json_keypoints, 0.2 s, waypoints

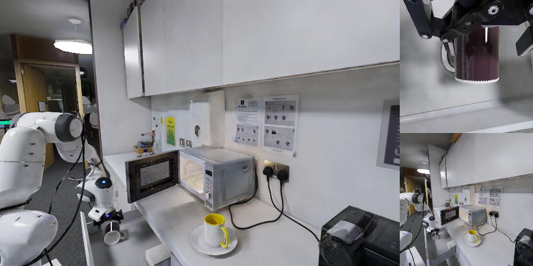R 403 270 -111, 21 37 -91, -89 46 -2, 88. Camera -57 -754 548, 77 62 -14, 63 -78 -1
{"arm": {"points": [378.7, 225.9, -2.5, 451.3, 245.7, -110.4, 355.5, 294.7, -112.2]}}

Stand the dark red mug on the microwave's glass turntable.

{"arm": {"points": [388.2, 229.0, -34.7, 461.5, 247.1, -142.3, 366.0, 295.8, -145.7]}}
